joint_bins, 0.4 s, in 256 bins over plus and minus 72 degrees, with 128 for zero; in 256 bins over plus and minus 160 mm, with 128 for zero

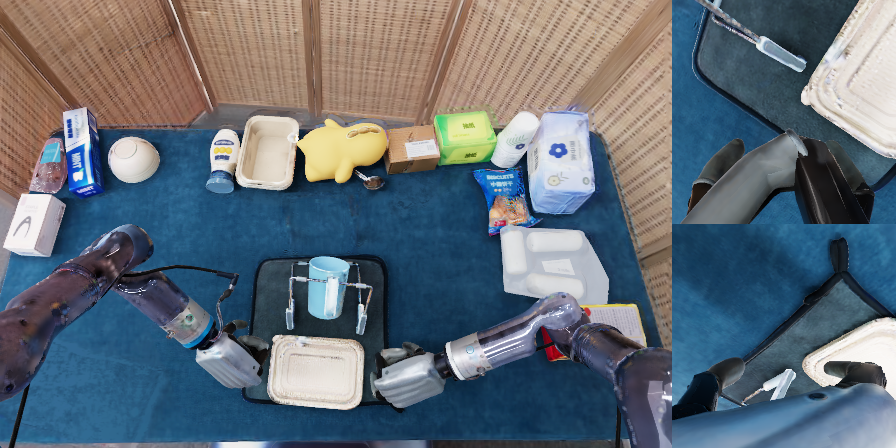R joints 62 -80 -7 -58 -160 73 -15, 286 -135 74, 39 16 -91, -64 76 -14, 68, tips 1 82 133, -4 140 146, -20 74 102, -28 69 77, -43 71 65. L joints -81 -83 17 -49 163 78 21, 312 122 84, 40 -4 -92, -82 -46 -34, 64, tips 4 82 131, 18 140 144, 28 80 100, 37 74 77, 49 74 66. Camera 236 -29 864, 38 0 -93, 1 -100 1

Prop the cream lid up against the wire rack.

132 124 121 129 135 125 122 163 128 128 128 128 128 128 128 128 128 128 128 128 128 128 128 126 121 141 135 118 131 135 177 128 128 128 128 128 128 128 128 128 128 128 128 128 128 128
